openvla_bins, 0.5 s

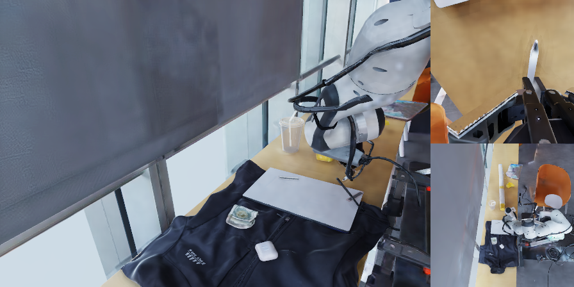R 448 91 923, 33 74 58, -66 -27 71, 6. Camera 514, -7 -91 -41

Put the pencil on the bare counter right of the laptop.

128 126 127 127 128 128 113
